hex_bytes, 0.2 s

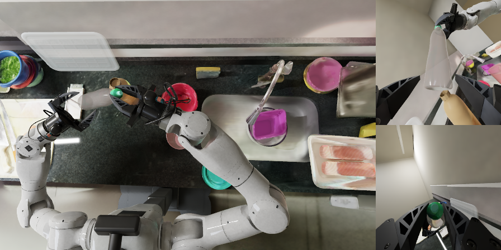R -213 627 203, -90 -6 43, 39 31 87, 30. L -374 779 218, 82 -23 52, 54 61 -58, 90. Camera 1173, -1 98 17, 100 1 0

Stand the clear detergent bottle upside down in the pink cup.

800800800800800800CD583080186C800800800000
